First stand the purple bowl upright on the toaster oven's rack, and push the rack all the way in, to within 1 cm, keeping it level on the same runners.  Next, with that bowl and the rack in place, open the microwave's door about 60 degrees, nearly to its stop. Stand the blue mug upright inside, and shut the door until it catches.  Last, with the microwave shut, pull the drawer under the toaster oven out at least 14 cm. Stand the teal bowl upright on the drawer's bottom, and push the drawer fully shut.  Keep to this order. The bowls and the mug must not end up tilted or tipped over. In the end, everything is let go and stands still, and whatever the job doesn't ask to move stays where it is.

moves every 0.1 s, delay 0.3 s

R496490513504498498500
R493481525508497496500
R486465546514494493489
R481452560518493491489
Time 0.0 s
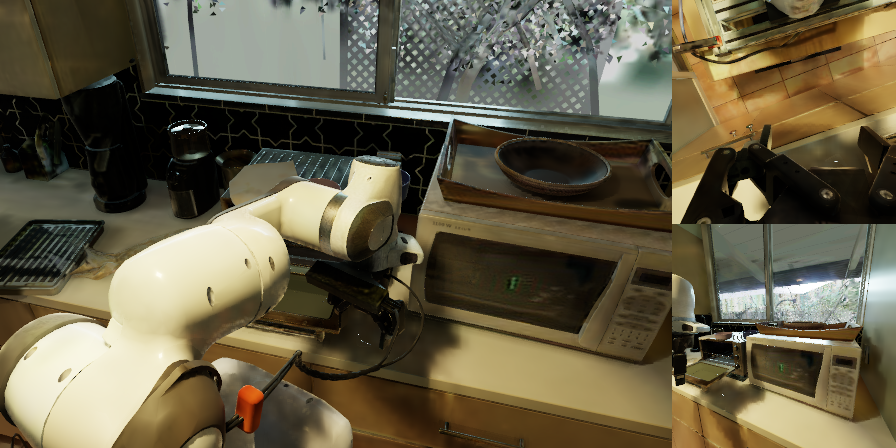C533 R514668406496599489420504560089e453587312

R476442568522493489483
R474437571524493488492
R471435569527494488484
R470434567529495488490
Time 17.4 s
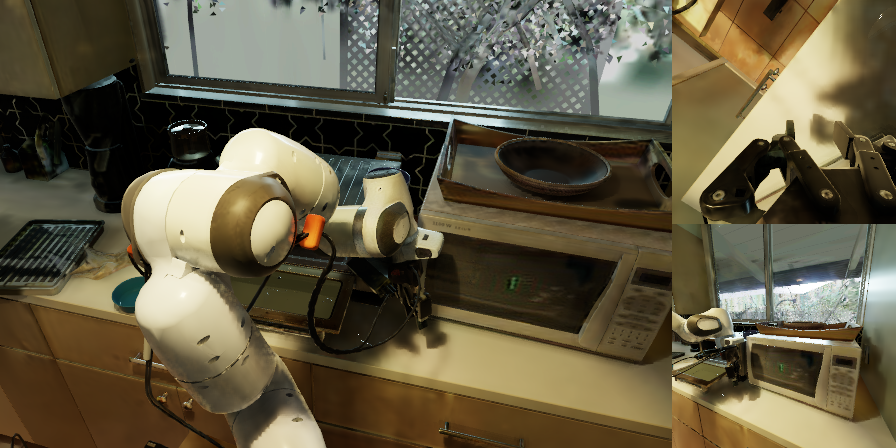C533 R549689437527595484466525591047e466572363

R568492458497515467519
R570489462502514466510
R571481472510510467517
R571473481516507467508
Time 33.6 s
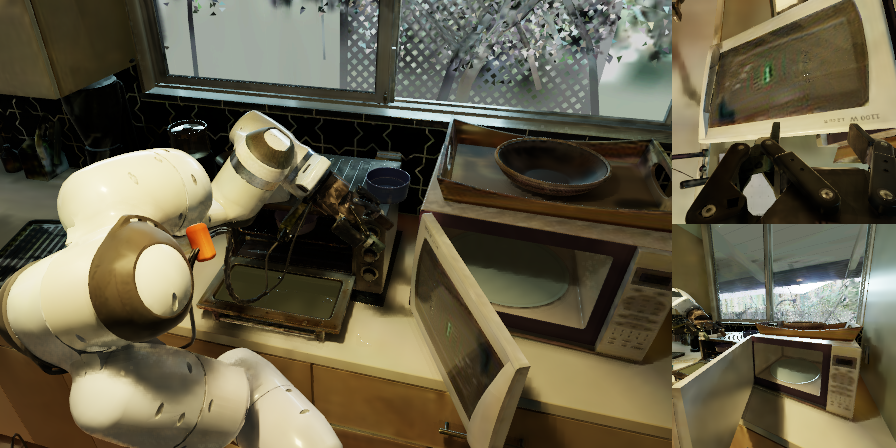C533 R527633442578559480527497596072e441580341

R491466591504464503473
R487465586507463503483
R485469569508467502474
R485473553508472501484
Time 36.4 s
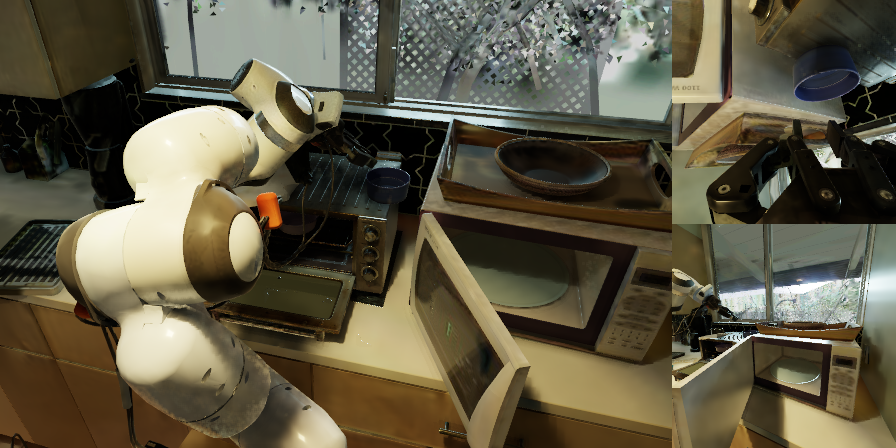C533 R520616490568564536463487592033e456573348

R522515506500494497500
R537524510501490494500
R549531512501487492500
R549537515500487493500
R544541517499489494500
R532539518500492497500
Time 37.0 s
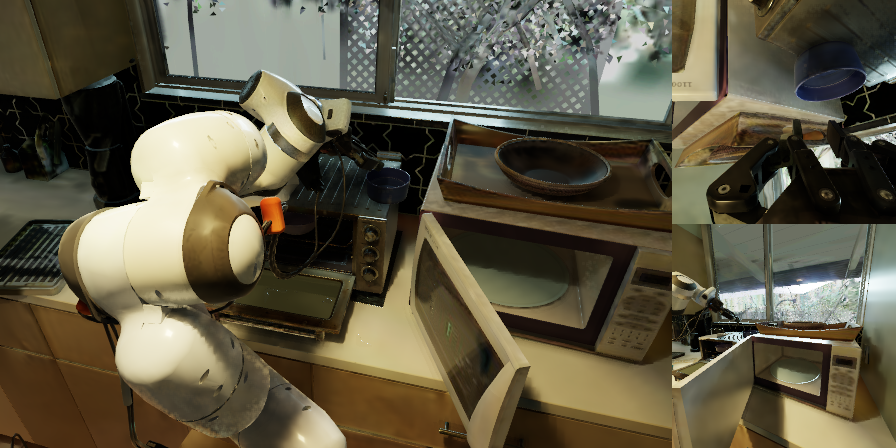C533 R526619492568561541457488590033e457573349

R522536520501495498500
R513531520
R508528519
R504517516
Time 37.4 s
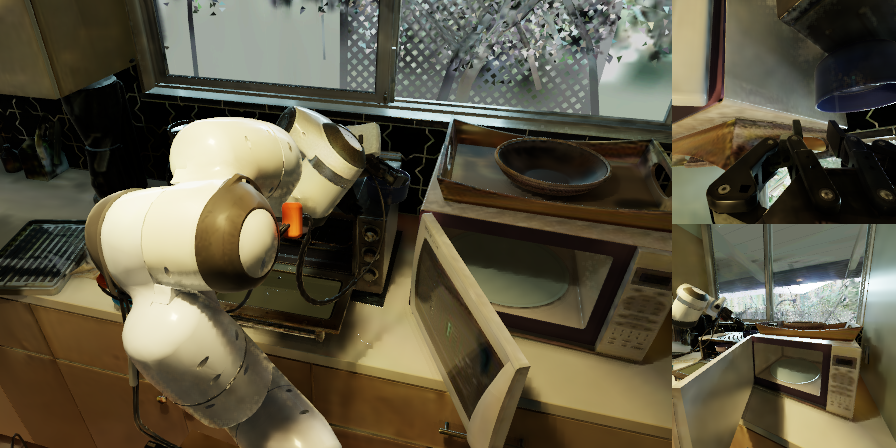C533 R539630494568556548447492585033e461572355

R503508514
R503500512
R502499510
R502499510
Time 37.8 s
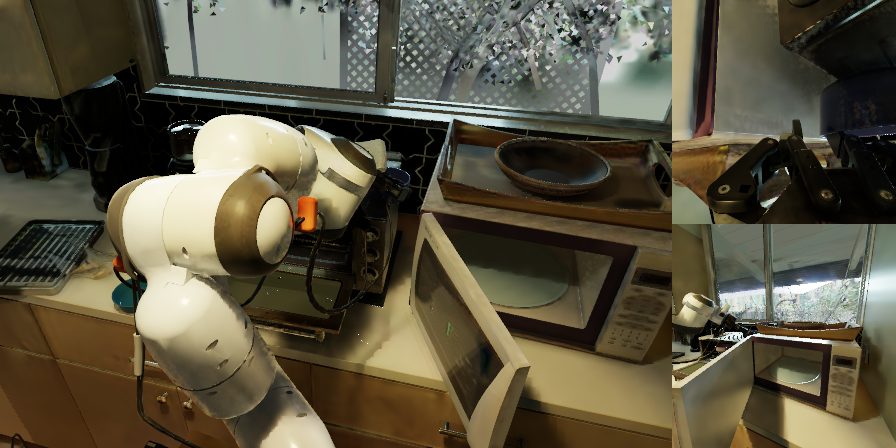C533 R541638496567556549446493584033e464572360

R502499510
R502499509
R502499507
R502500505
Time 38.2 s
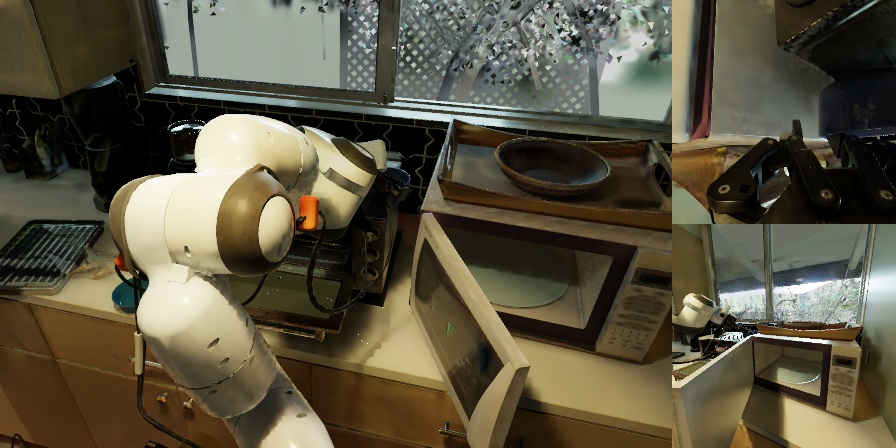C533 R542639497567555549446492584033e464572361

R501500502
hold
hold
R499499498
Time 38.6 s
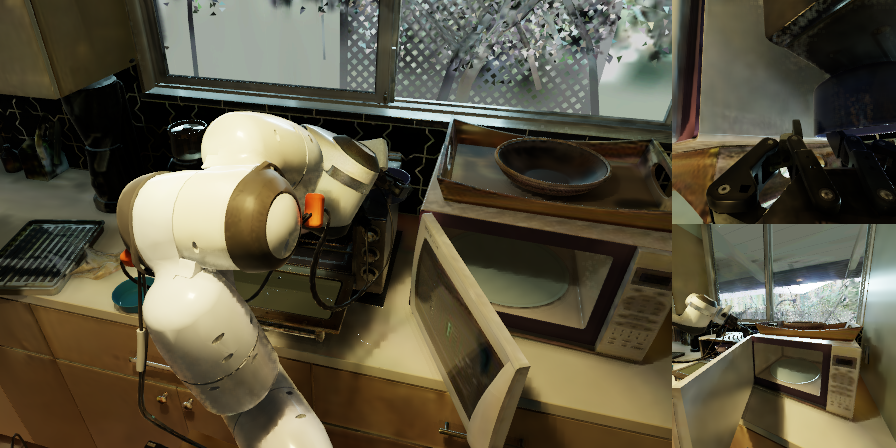C533 R542638499567555549446491584033e466572362

R499499498
R499499498
R499499498
R499499498
R499499498
R499499498
R499499498499500500467
R499499498499500500467
R499500498499500500469
R499501498499500500480
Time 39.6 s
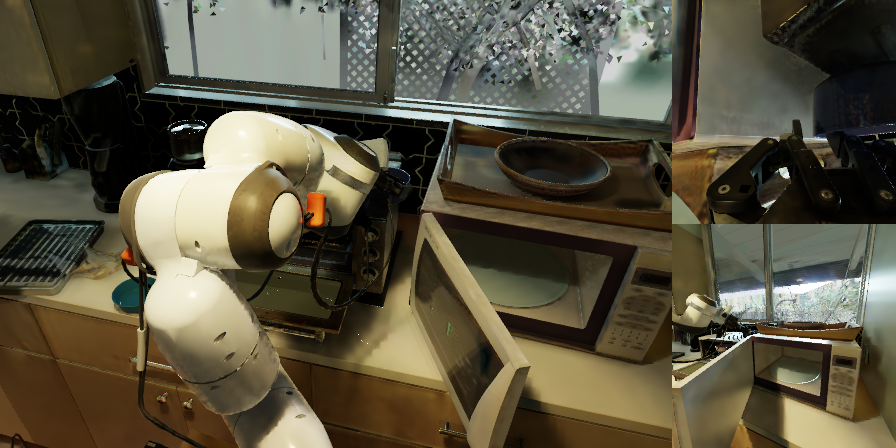C533 R542639500567555550446491583032e466572362

R499501498499500500489
R499502498499500501494
R499502498499500501494
R500502498499500500494
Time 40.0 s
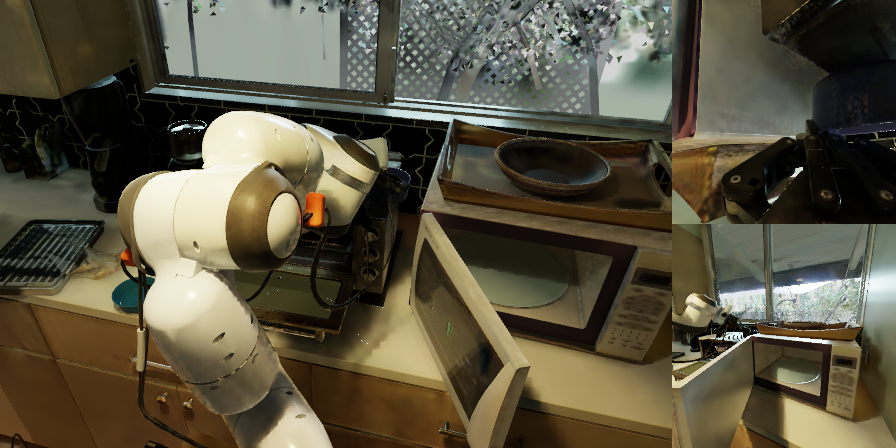C533 R542638500567555550446491583006e466572362

R500502498
R500502498
R500502498
R500502499
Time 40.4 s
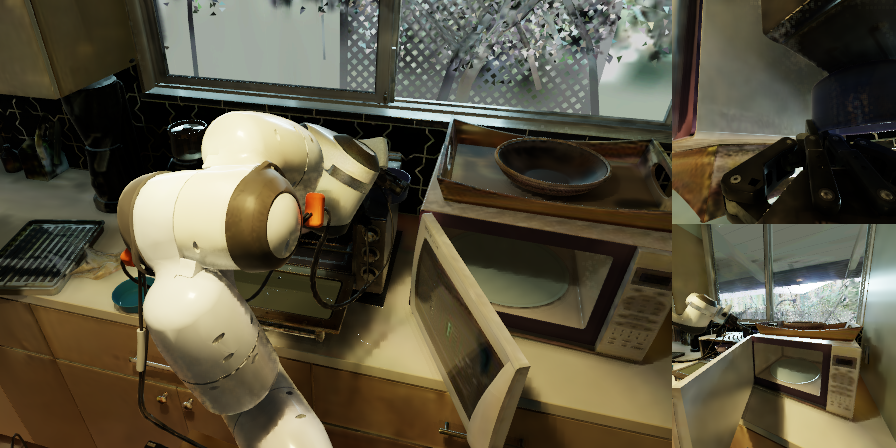C533 R542638500567556550446491583006e466572362

R502486500
R505470501499500501494
R512448510498499503494
R519427520498498504494
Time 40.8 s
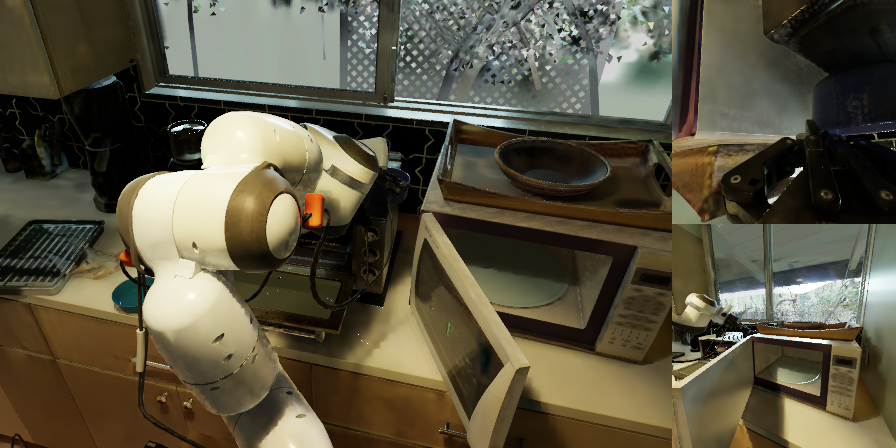C533 R542638499567556550445491583006e466572362

R526413531497497506494
R530410538496496507495
R537415537495493508494
R545420534495491509494
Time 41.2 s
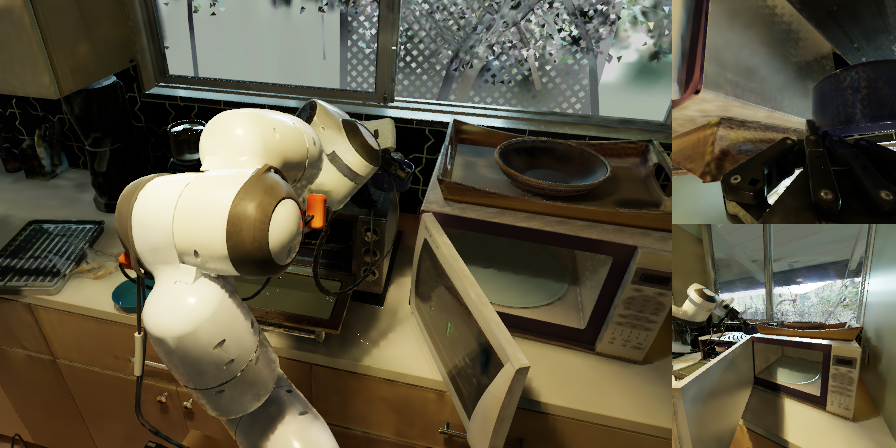C533 R544627500564560548445492583006e467571360

R557435514495487508494
R565446494496485507495
R568462472498483504495
R566473457499483502495
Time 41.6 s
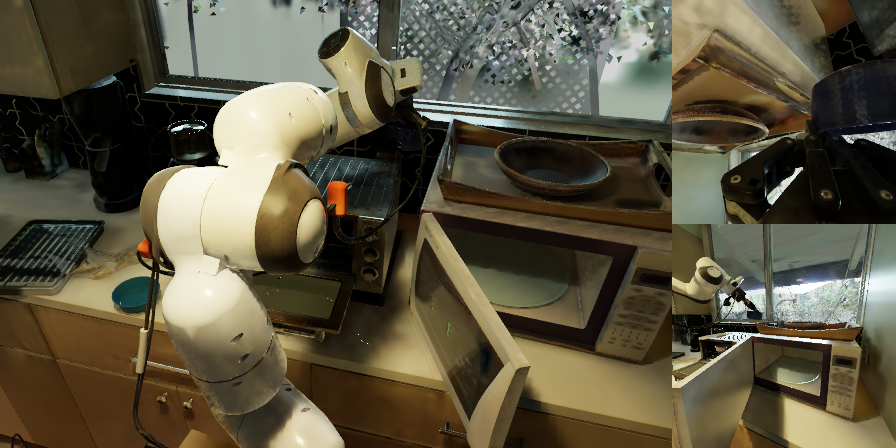C533 R553603504556567548440492580006e474571362

R562480448500483500494
R558482442500483499495
R555483438500483499495
R553484436500483499495
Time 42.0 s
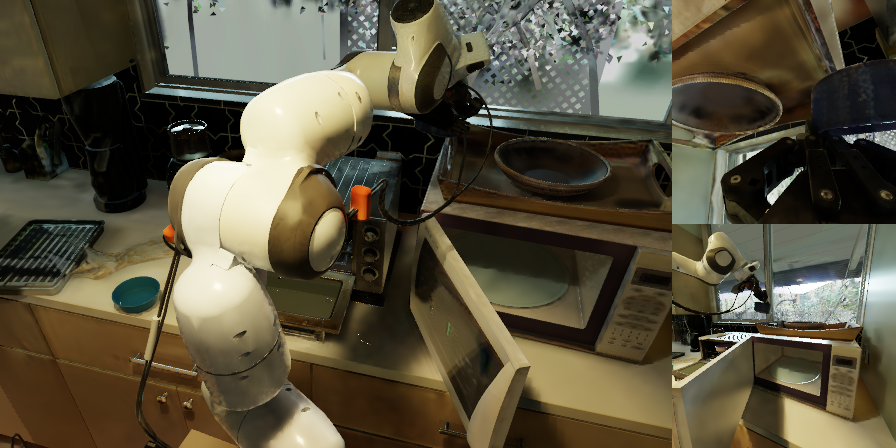C533 R572594495543572554428491569006e479571363

R553484437500483499494
R554482439500483499494
R555488440501482499494
R557494440502482499495
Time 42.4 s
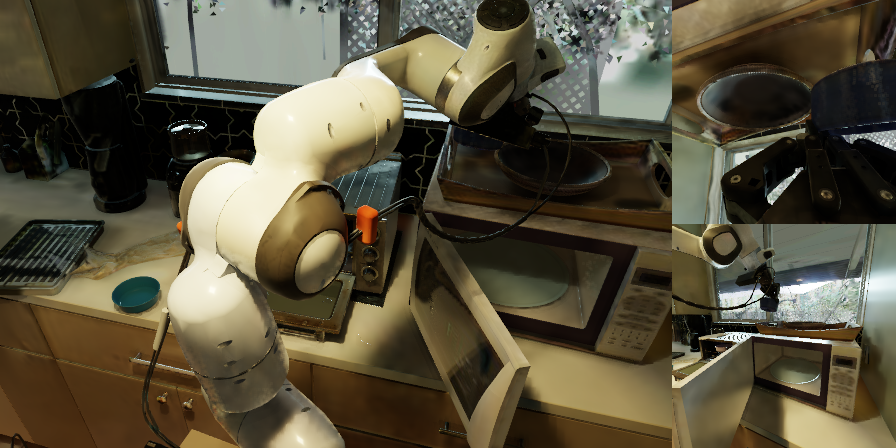C533 R590592475532573561417491555006e481571358

R555512442503483498495
R553527444503483497495
R541546452505485497495
R531558458506486497495
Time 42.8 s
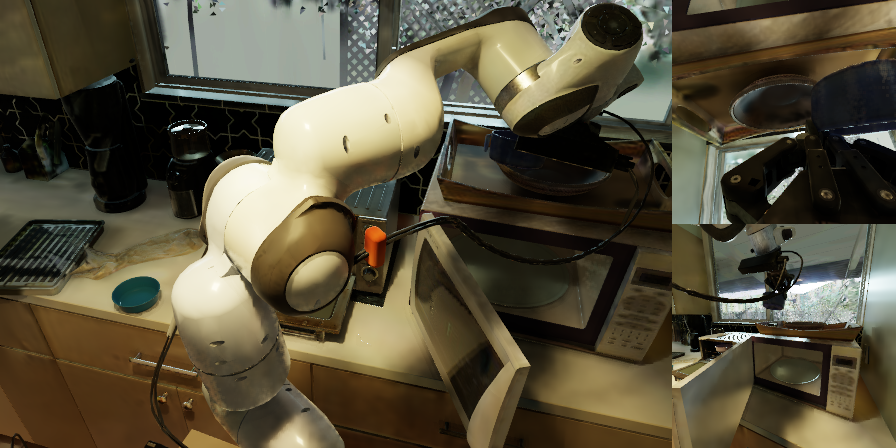C533 R602591454519572567408489538006e486571356

R519569464507488498495
R510575466508489498495
R505577466508489498495
R503576465509490498495
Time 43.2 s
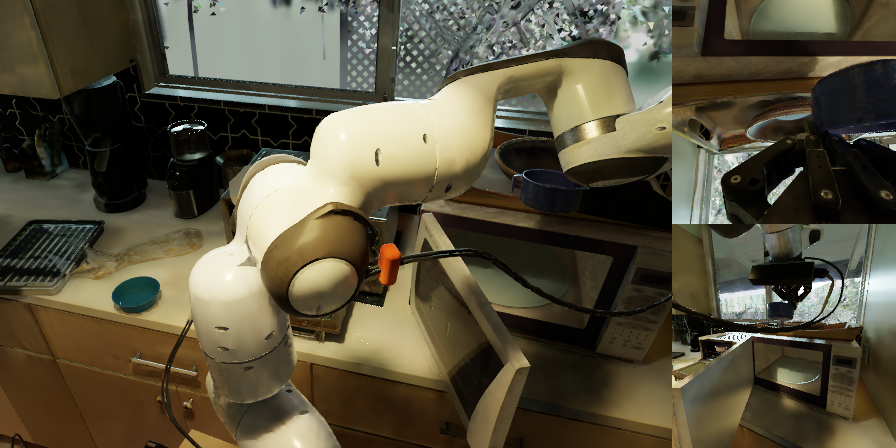C533 R613606439509567573403490521006e492572357

R504577472508492499495
R506579479508494499495
R510577502507498499495
R514576522505502499495
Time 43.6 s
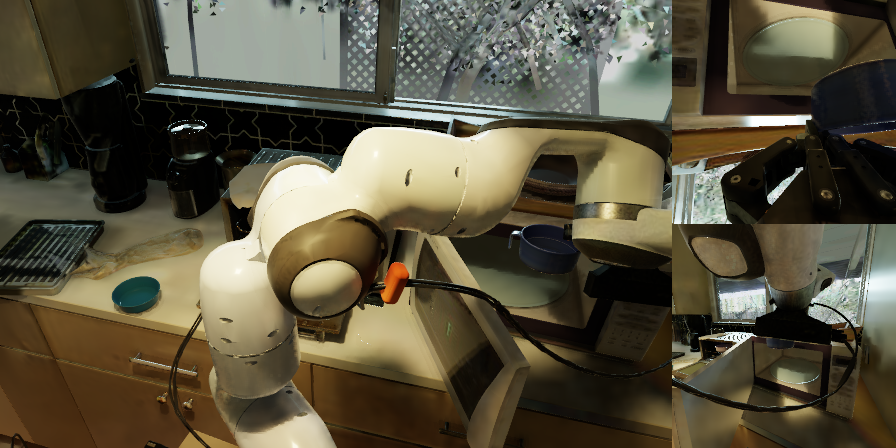C533 R613630430500561580401490508006e496573358

R518567543503507500495
R521560558500511499495
R522551564499512500495e521515538
R521545565498513500495e519516540
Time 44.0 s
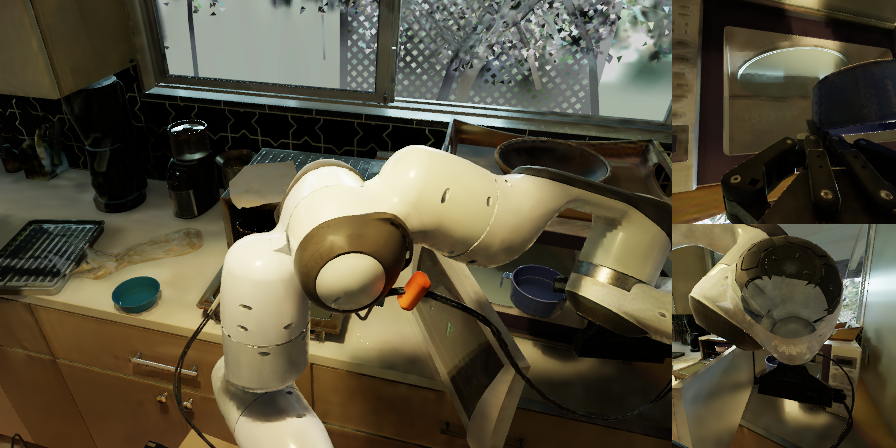C533 R613653430498554584401490504006e503575363

R520536551498511500495
R521528537498510499495
R522515518498507499495
R523505506499505499495
